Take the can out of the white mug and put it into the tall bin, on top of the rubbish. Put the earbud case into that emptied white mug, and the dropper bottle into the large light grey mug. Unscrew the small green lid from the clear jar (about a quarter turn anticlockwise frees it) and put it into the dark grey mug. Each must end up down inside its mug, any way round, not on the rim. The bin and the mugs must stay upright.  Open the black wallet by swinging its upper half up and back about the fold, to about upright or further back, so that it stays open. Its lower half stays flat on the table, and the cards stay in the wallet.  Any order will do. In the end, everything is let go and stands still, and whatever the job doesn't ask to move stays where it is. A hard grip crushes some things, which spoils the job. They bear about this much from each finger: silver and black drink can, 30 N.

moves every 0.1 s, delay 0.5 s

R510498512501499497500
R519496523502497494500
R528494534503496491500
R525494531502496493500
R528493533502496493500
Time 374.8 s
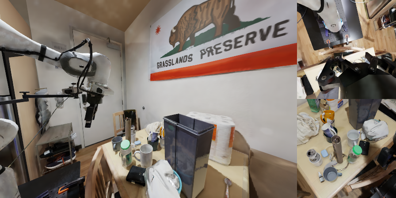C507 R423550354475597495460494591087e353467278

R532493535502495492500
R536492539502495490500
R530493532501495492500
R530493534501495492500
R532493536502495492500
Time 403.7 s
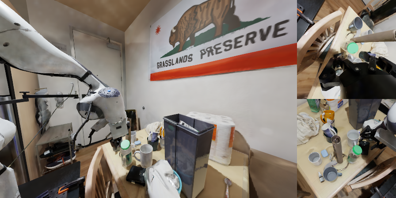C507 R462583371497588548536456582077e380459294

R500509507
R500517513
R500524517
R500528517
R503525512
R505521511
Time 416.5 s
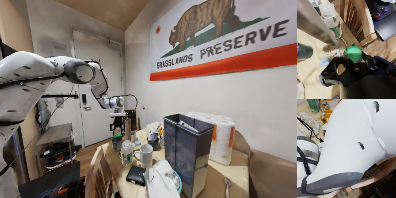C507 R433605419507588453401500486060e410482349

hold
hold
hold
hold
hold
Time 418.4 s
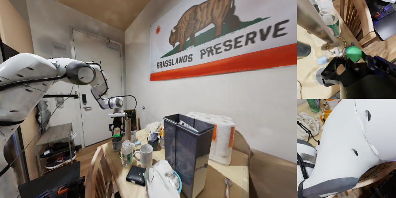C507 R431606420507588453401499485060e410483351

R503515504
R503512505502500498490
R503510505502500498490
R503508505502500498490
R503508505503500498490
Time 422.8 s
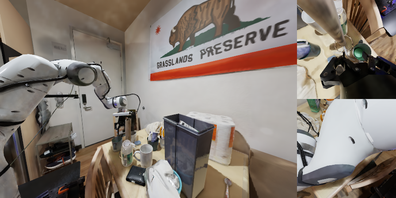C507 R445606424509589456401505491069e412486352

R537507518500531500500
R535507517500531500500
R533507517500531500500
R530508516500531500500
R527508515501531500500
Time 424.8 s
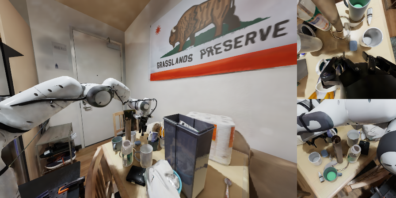C507 R481614439480596480458510590069e430510359

R491503494500507502500
R493502495500505502500
R494502496500505502500
R494502497500504503500
R494503497500504503500
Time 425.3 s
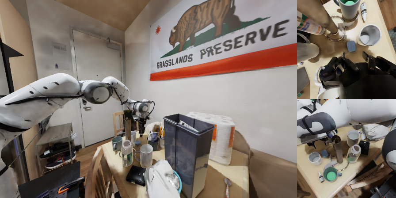C507 R479617439481597486472508596069e429506357

R496502498500503502500
R497501499
R498500500
R498499501
hold
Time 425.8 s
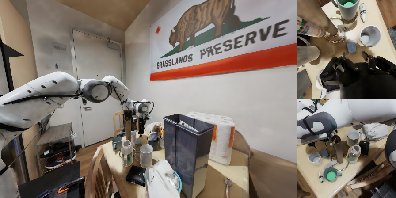C507 R478617438480597487475508596069e428504356

hold
hold
hold
hold
hold
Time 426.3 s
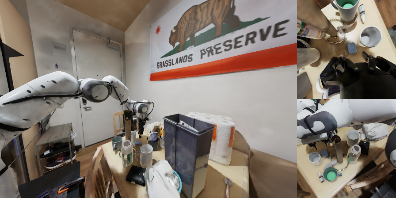C507 R477617438478597487477508597069e429504356

hold
R499511500
R498521500
R496529500500501500500
R497532501
R498527502
R499523502
R500520503
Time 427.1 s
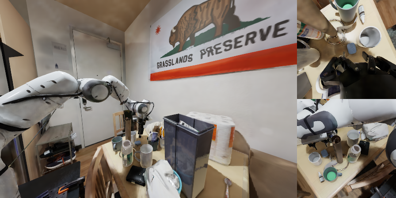C507 R477618438478597488477507597069e429504356

R500518503
R500515504
R500515503
R500515503
R500515503
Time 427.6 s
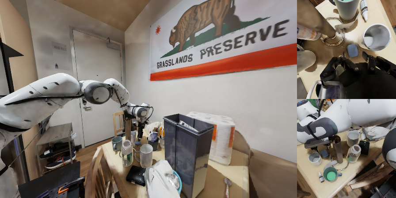C507 R475626437478597488478507597069e429506357

R500516503
R501513504
R501511504
R502508504
R502507504
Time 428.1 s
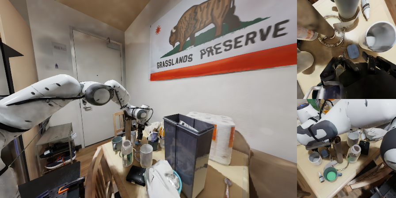C507 R475630437478597488478507597069e430508357

R502506504
R502506504
R502506504
R502504504
R503503504
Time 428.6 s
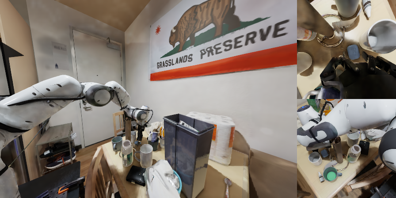C507 R475632436477597488478507597069e430509358

R503501503
R503500501
R502499499
R501499498
R500499497
R499499497
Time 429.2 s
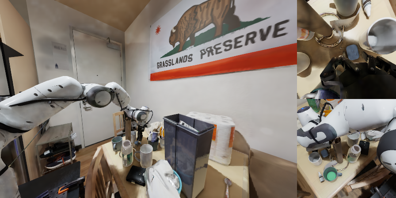C507 R475633438478597489478506597069e430510358

R498499497
R498499498
R498499498
R498499498
R499499498
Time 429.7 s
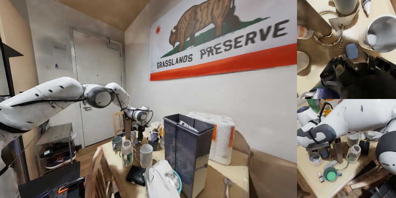C507 R475633438478597488478507597069e430511359

R499499498
R500499498
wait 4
R499499500500500500460
R499499500500500500460
R499499499500500500460
R499499500500500500460
R499499499500500500460
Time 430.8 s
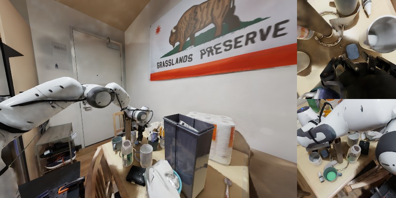C507 R475634438478597488478507597069e430511359

R499499499500500500460
R499499499500500500460
hold
hold
hold
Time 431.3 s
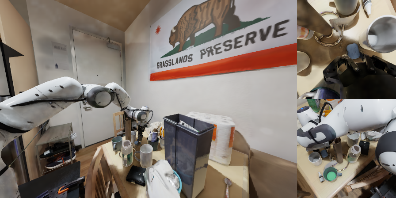C507 R475633438478597488478507597048e430511359

hold
R502481501
R505463503
R516451514502500494490
R525446524503501489490
R528451534504502483490
R526459540503502478490
R512465543504501475490
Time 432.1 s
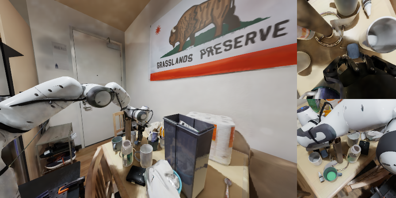C507 R475631437478597488478507597047e429509359

R500468545506501474490
R485471538507500477490
R474474527507500480490
R470476518506500483490
R465481506506500483490
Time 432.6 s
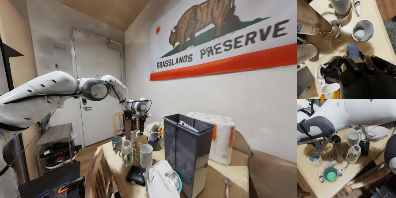C507 R482612447496600492482507598047e423502358

R463485499507499483490
R462489494507499484490
R472493492505499489490
R483500486504499492490
R494505484504498494490
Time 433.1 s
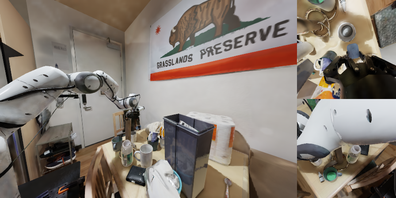C507 R473602460521598498484505599047e411494360

R499509483504498495490
R499510486504498496490
R497507490504498497490
R496505494503498497490
R496503496503498497490
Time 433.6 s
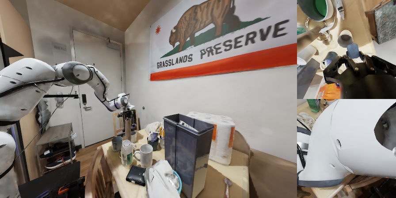C507 R462600456535594502486503599047e401485357

R497503498503498497490
R498503499503497497490
R498503499503497497490
R499501502503497498490
R499500504503497498490
